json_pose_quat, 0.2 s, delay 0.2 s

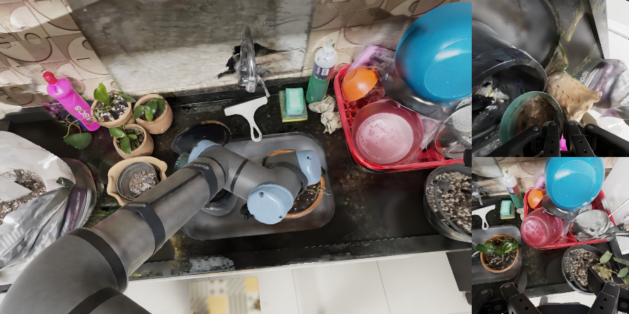R 373 -373 414, 45 -3 -89, 0 -100 3, 87. L 427 164 126, 7 85 -51, -62 44 65, 7. Camera 154 6 895, 41 7 -91, 3 -100 -7
{"right": {"position": [0.373, -0.373, 0.414], "rotation": [0.013, 0.973, 0.001, 0.229], "gripper": 0.087}, "left": {"position": [0.427, 0.164, 0.126], "rotation": [0.189, -0.273, 0.827, 0.455], "gripper": 0.007}}

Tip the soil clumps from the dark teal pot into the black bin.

{"left": {"position": [0.425, 0.162, 0.110], "rotation": [0.249, -0.272, 0.771, 0.519], "gripper": 0.000}}
